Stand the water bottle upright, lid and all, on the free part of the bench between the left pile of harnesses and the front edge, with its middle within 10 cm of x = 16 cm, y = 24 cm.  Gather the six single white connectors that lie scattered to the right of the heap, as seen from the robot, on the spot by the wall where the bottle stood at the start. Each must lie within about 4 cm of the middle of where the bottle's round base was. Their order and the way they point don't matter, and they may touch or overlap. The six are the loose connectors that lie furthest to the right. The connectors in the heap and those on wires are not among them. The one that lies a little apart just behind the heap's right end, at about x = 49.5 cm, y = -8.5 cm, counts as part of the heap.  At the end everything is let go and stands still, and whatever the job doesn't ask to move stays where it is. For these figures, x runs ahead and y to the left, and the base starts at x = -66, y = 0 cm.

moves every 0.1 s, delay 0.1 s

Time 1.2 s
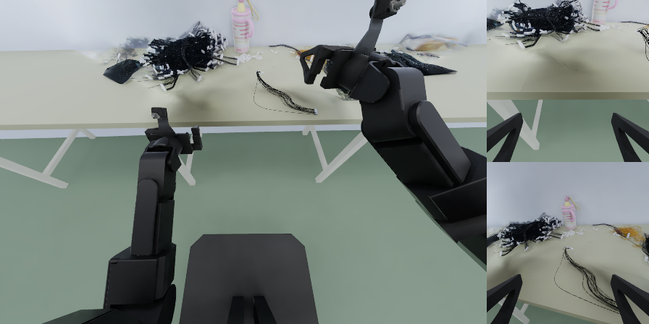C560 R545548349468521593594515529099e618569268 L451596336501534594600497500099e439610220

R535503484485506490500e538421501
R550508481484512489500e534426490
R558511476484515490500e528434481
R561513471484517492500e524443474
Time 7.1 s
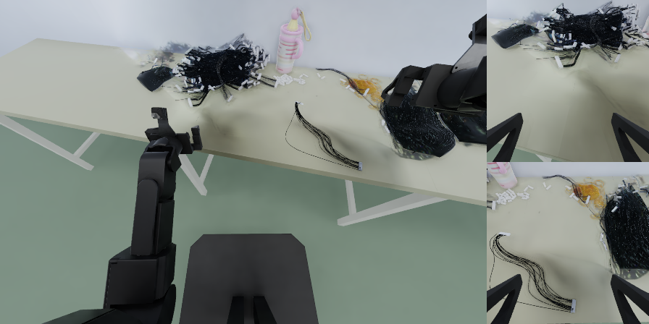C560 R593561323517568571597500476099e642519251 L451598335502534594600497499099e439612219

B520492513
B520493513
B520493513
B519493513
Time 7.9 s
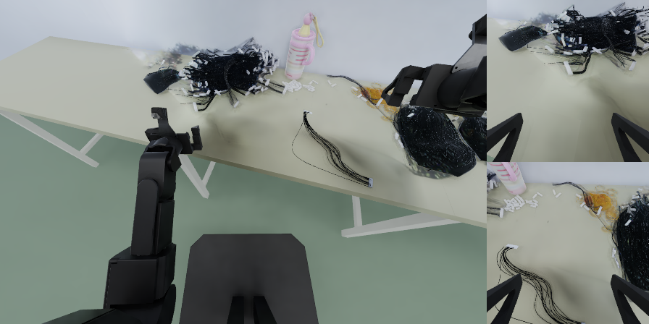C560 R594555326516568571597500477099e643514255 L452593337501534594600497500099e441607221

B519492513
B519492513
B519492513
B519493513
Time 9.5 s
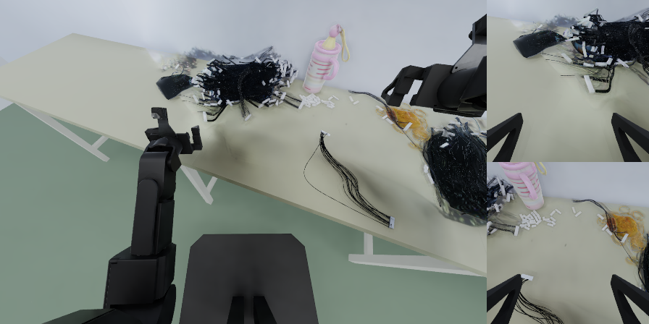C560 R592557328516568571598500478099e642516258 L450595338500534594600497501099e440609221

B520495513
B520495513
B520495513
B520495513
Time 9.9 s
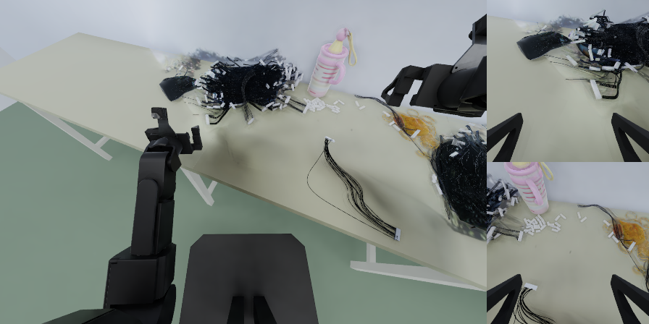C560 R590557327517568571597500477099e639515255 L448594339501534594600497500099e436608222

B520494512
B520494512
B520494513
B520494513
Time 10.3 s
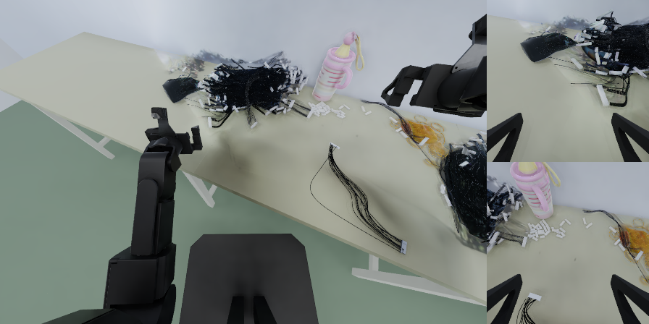C560 R592557328516568571597500478099e641516257 L450595338500534594600497501099e439609222

B515496509
B510498505
B506499502
hold
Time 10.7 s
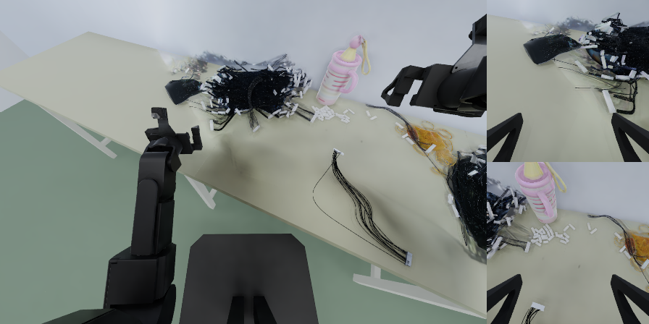C559 R592557328517568571597500476099e641516256 L451595340501534594600497499099e438609223

hold
hold
hold
R502506511501494499460
R504512521503487498460
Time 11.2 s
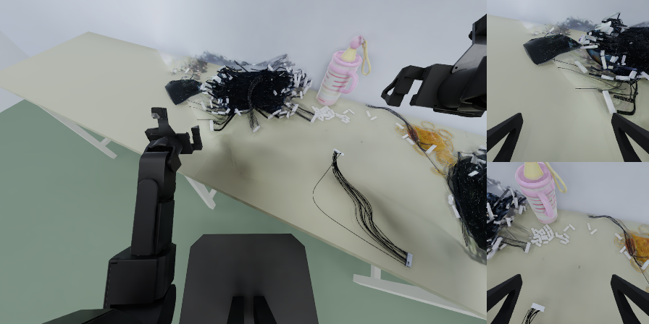C559 R591557329515567573598500480092e641516255 L451595340502534594600497499099e438609223

R518521524501489497461
R523523526501489497482
R521522530502488497500
R523524529501489496500
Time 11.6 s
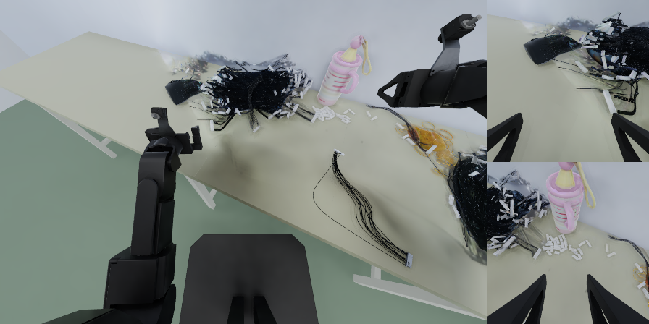C559 R590562339496562578600497507045e643517250 L451595340502534594600497499099e438609223

R524524529501488496500
R524525528501488496500
R522519518500496497500
R517518516499497498500
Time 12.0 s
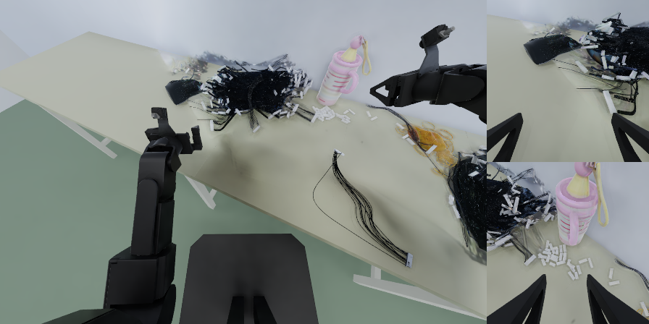C559 R595568350483559579596492527045e643517250 L451595340502534594600497499099e438609223

R503517516500490498500
R507518519500492498500
R508515514500496499500
R507513511500497499500
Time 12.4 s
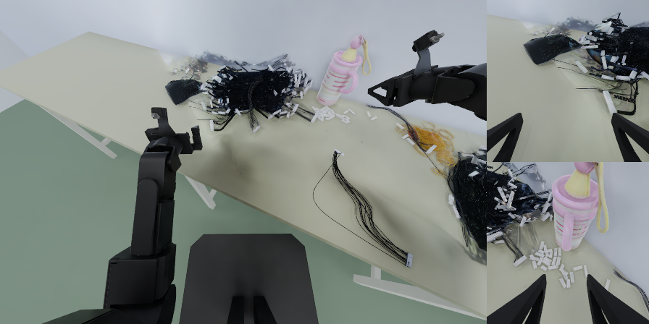C559 R597571356475558578592489538045e642518253 L451595340502534594600497499099e438609223

R502513509499495499500
R502513509499496499500
R503510508500497499500
R502509507500497499500
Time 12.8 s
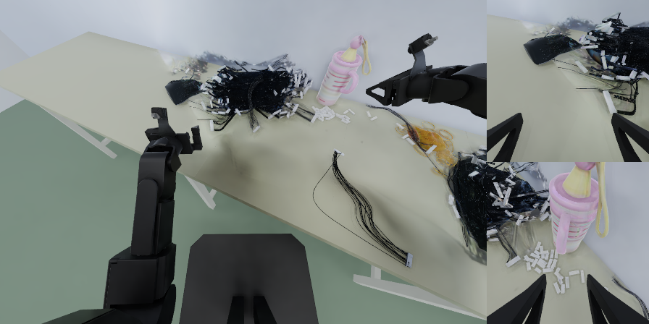C559 R599574360471557577589487544045e641519256 L451595340502534594600497499099e438609223

R501510507500497499500
R500509507500496499500
R500508505
R501506504
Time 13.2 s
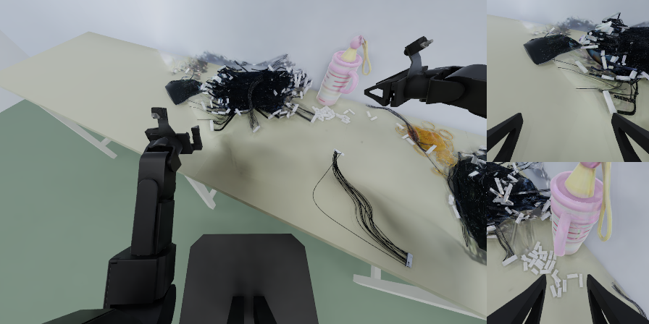C559 R599576362468557576587485548045e640520258 L451595340502534594600497499099e438609223

R499504501
R497504501
R497504501
R497504501
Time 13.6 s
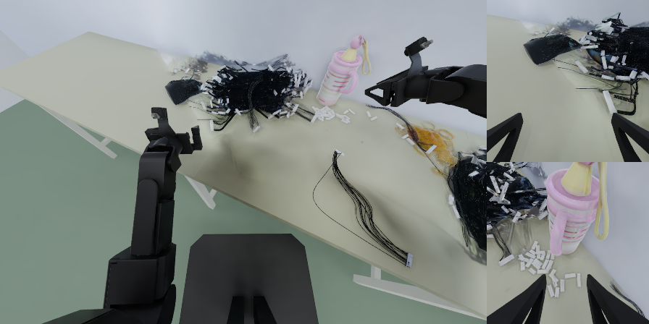C559 R600576362468557576587485548045e640520258 L451595340502534594600497499099e438609223

R497503500
R499502500
R500502499
R500502499
R500502499
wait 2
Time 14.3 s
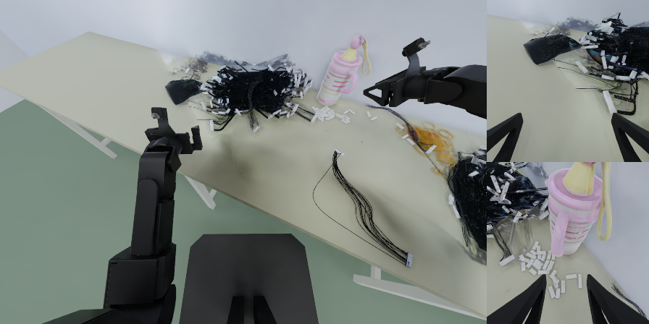C559 R599576363468557575586485548045e640521259 L451595340502534594600497499099e438609223

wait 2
R496508506
R492517512
R487525518
R487527520
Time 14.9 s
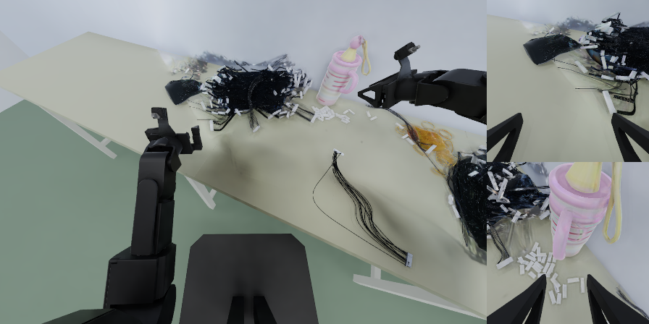C559 R597581365467557575586485549045e638523263 L451595340502534594600497499099e438609223

R491520520
R494514517
R496509516
R496508516
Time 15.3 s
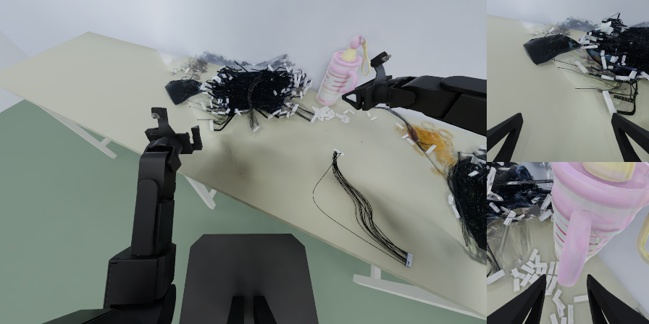C559 R592588373466557575586486549045e633527272 L451595340502534594600497499099e438609223

R494508516
R494508517
R497504510
R501501504
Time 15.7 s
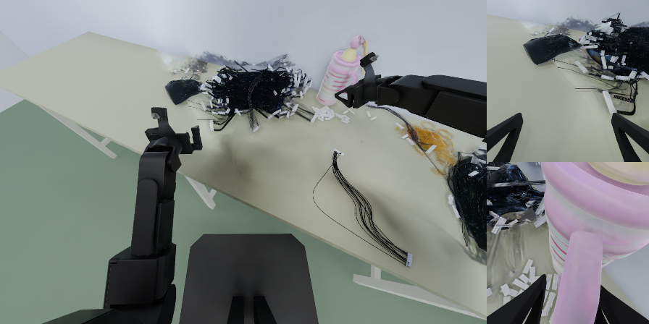C559 R589591379467557575586486549045e630530277 L451595340501534594600497499099e438609223

R503499501500500500460
R503499501500500500460
R503498501500500500469
R502498501500500500484
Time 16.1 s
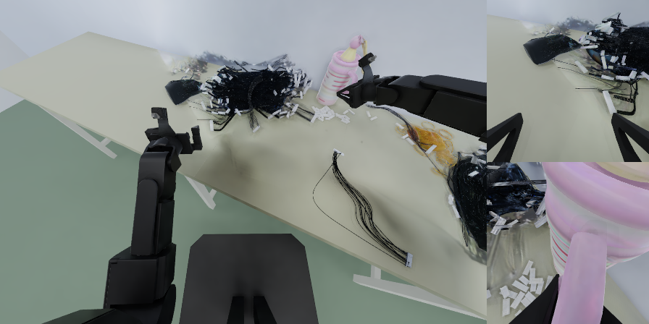C559 R588592379466557575586486549016e629530278 L451595340502534594600497499099e438609223

R503498502500501500485
R503498501500501500485
R502498501
R502499500
R502492500
R502484499
R499475498
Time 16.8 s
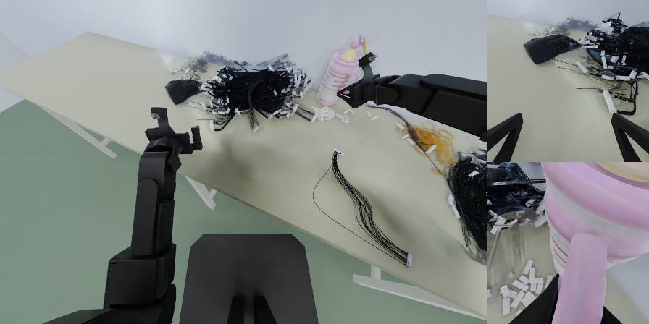C559 R589591379467559574586486549016e629530278 L451595340501534594600497499099e438609223

R498466498
R499462499503499501490
R499457504505500502490
R498461506506500503490
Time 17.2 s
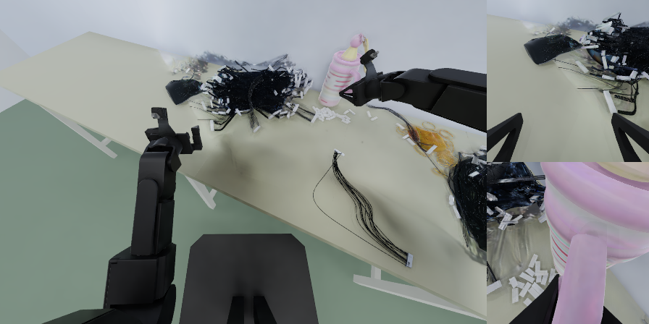C559 R589589376468563571586487550016e630527276 L451595340502534594600497499099e438609223

R497469506507500503490
R498475505506500502490
R500476505505500502490
R500476505505500502490
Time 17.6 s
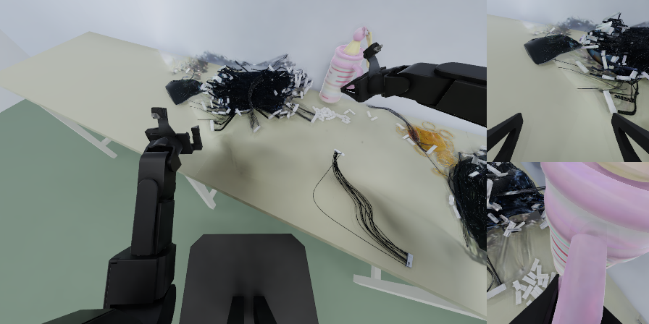C559 R588586376468562571586487550016e631526276 L451595340502534594600497499099e438609223

R501476505505500502490
R500479505505500502490
R499486504503500501490
R499495501
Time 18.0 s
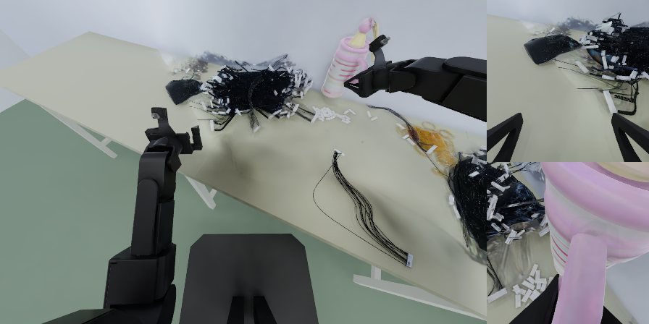C559 R589581377467559574586486549016e632525275 L451595340502534594600497499099e438609223

hold
hold
R494499489
R488500478500498500490
R482502466499496501490
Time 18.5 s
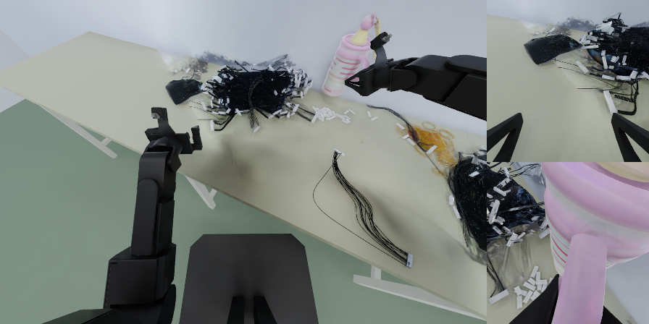C559 R588579376468558575586485549016e633524273 L451595340501534594600497499099e438609223

R480506463499496500490
R479509461498495500490
R478509461498495500490
R478509462498496499490
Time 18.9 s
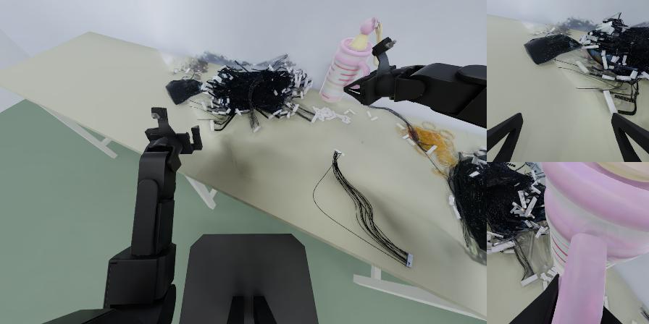C559 R582577364464557574585486552016e637523266 L451595340502534594600497499099e438609223

R477510461498496499490
R483510473498496500490
R481510474498496500490
R480509472499497499490
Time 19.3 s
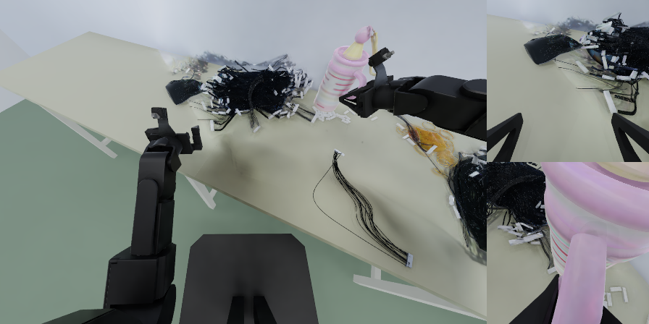C559 R575577353462557573583486554016e639523262 L451595340502534594600497499099e438609223

R474509464498495499490
R480511473497496500490
R478509476498496500490
R477508476499497499490
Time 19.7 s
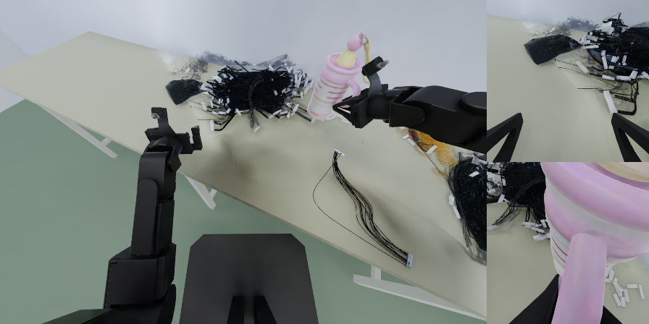C559 R567578344460557571581486557016e639523260 L451595340502534594600497499099e438609223

R467509469498494499490
R473510475497494500490
R471509479498495501490
R467508480499496500490
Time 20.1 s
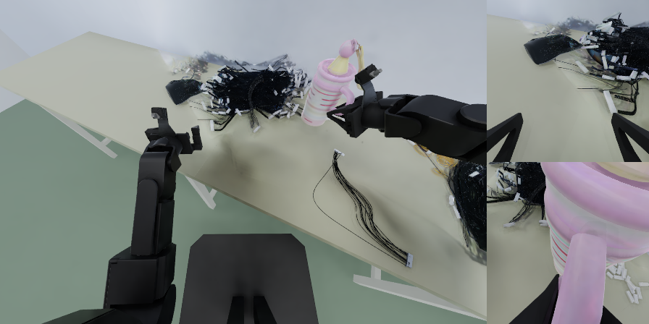C559 R561578337459558571580485558016e639524261 L451595340502534594600497499099e438609223

R456509473498493500490
R463510476497492501490
R465508480498493501490
R467508483498496500490
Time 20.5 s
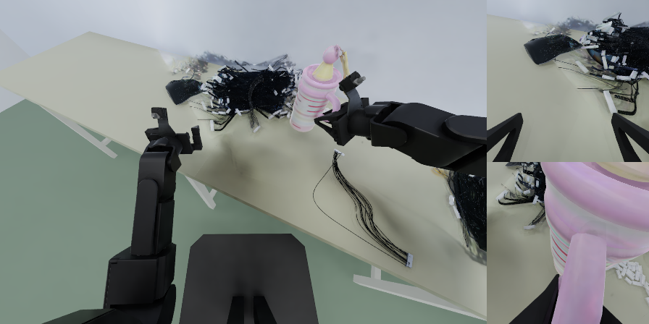C559 R551578331456558569577485562016e636527266 L451595340501534594600497499099e438609223

R455508478498493501490
R462508479498492502490
R465507483498493501490
R466507487498496500490
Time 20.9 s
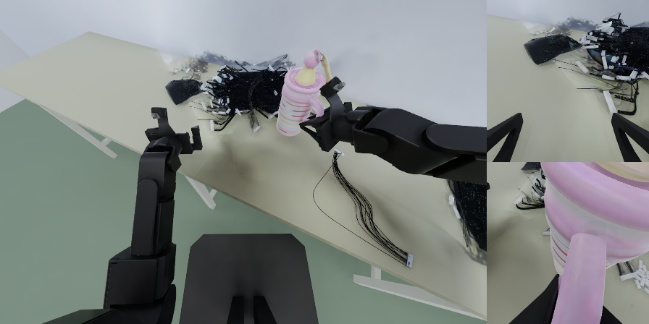C559 R540578327454558567575485565016e631532274 L451595340501534594600497499099e438609223

R454507485499494501490
R461505484499493502490
R465506486498494501490
R466508490498497500490
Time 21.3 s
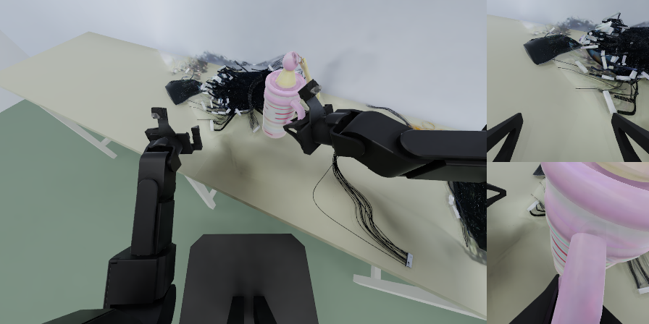C559 R528578325452558566573485567016e623536283 L451595340501534594600497500099e438609223

R453506491499494501490
R463505491499494501490
R470505496500496500490
R474504500
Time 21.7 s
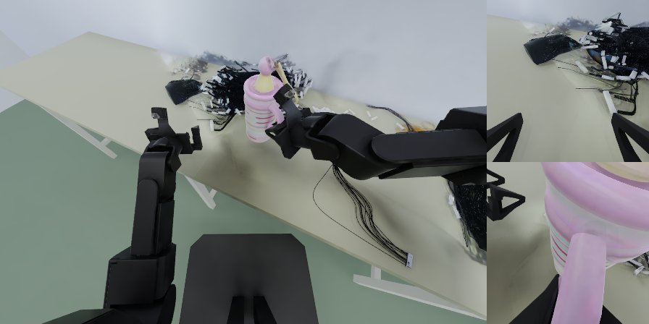C559 R516579323449559563570487570016e613541292 L451595340501534594600497500099e438609223

R466503498500496500490
R467501495501495500490
R479502498501497500490
R483503499
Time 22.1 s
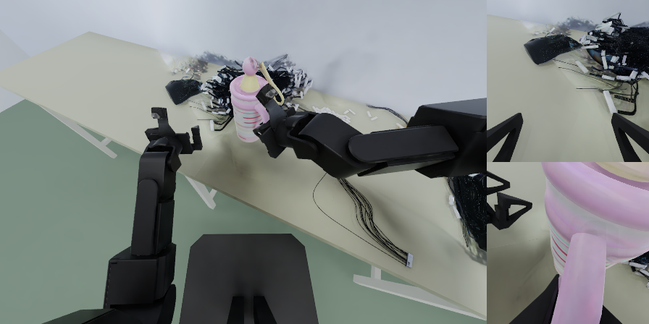C559 R508579323448559562569486571016e605543298 L451595340501534594600497499099e438609223

R484504498
R482503497
R483501496500497500490
R486501498
